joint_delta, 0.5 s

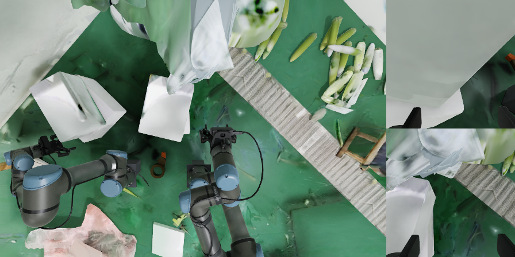R joints -74 -54 -110 -78 84 14, 375 -312 684, 49 1 -87, 1 -100 -1, 88. L joints -7 -107 -115 -89 76 137, 235 547 313, 17 -67 -72, -79 -53 31, 87. Camera 452 -213 1565, -10 0 -99, 1 -100 0

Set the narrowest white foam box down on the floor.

L490506483512493492501
